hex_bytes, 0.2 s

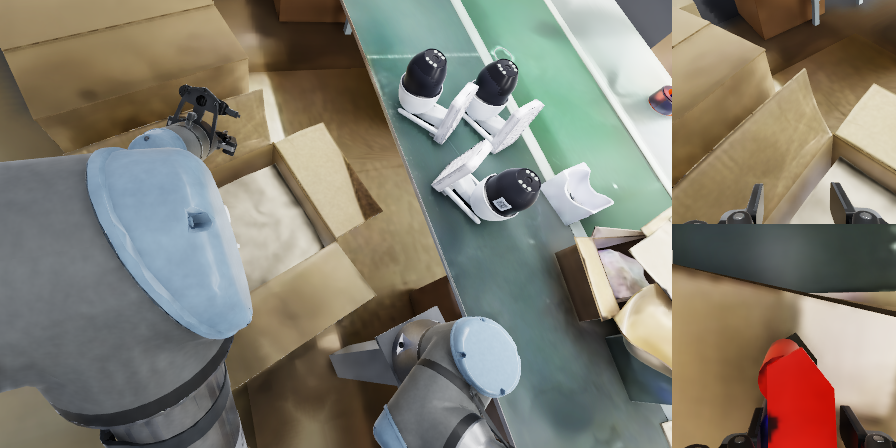R 818 600 -602, 0 100 0, 95 0 32, 55. L -136 684 488, 9 71 70, 96 14 -26, 48. Camera 736, 19 91 38, 98 -21 0

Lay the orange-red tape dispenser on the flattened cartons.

8027F782A800800800D5D80080080080080080072C
